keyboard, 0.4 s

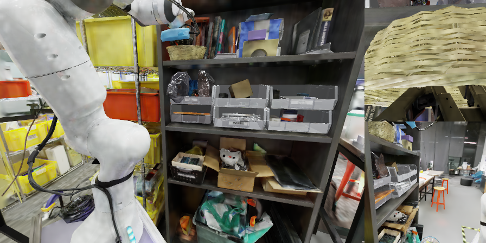R 17 -136 912, 24 72 66, -94 0 34, 27. Camera 672, 0 28 96, 100 1 0

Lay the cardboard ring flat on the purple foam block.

> a1 r1 x27
